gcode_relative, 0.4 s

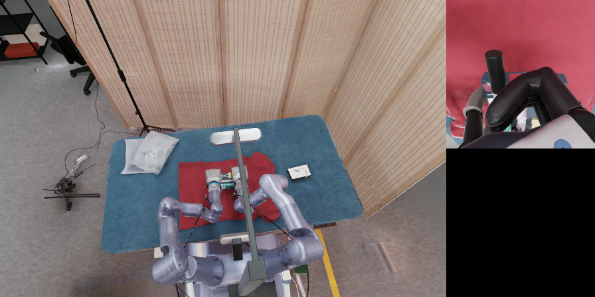R 453 -49 78, 1 27 -96, 100 0 1, 98, tips -12 73 144, -16 164 139, -22 84 85, -39 81 76, -54 84 60. L 454 36 77, 0 -36 -93, 100 0 0, 96, tips 9 77 141, 17 164 140, 25 83 89, 39 87 72, 55 88 60. Camera -138 48 1376, 53 -4 -85, -11 -99 -2

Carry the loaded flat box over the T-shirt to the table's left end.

T1 G91 G1 X-4.2 Y-54.7 Z9.6 A0.0 B0.0 C-0.2 S103.8
T2 G91 G1 X-2.3 Y12.1 Z1.0 A0.0 B0.0 C0.0 S75.5
